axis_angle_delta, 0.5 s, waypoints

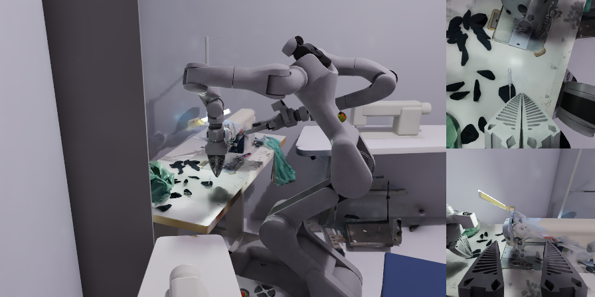R 282 -259 210, 93 1 -37, 2 -100 1, 119. L 361 -7 52, 2 -9 -100, -96 -27 1, 0. Camera -327 1667 840, 34 -87 -34, -93 -37 0

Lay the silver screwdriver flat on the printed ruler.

right gripper: 11.9
left position: 5.0 -2.0 -0.9; rotation: -0.16 -0.38 0.91 2.9; gripper: 3.2
